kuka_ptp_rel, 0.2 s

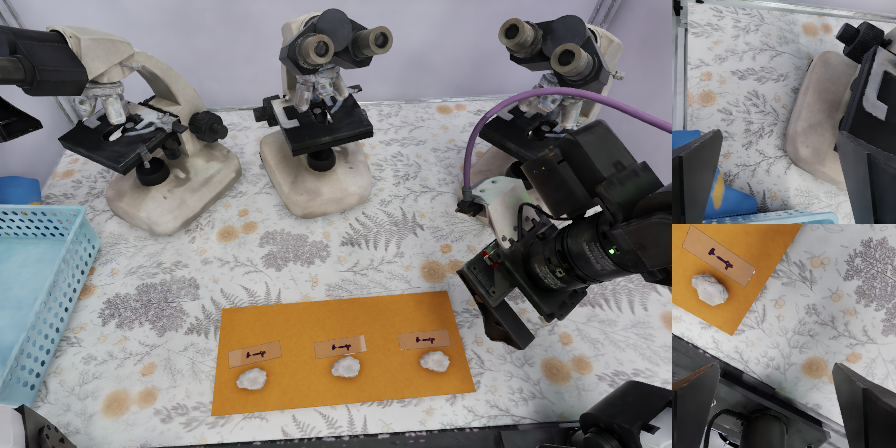R joints 26 54 46 -60 -4 -10, 154 -224 129, 31 22 -93, 59 -81 1, 87. L joints 33 101 74 -3 43 4, 455 469 203, 90 -22 -38, -12 -96 26, 86. Camera -47 -2 571, 61 -2 -79, -5 -100 -1

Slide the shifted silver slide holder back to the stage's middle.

R: GRIP(87.4)
L: PTP_REL {A1 1.33, A2 -3.69, A3 -3.64, A4 -2.80, A5 -0.75, A6 3.37}
L: GRIP(87.4)
